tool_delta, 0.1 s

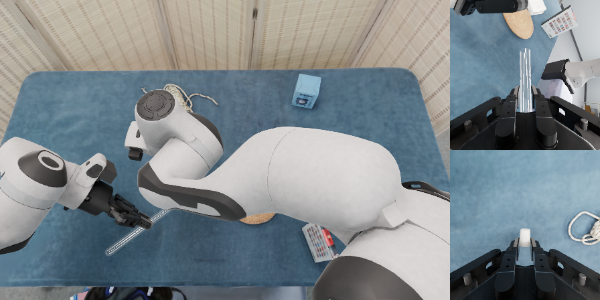R -154 773 289, -8 100 2, 14 -1 99, 18. L -209 739 131, 70 65 -29, 42 -71 -56, 19. Camera 867, -1 92 40, 100 1 0

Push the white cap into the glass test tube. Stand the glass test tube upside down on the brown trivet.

R478498477494506472482 L503493499498501497481
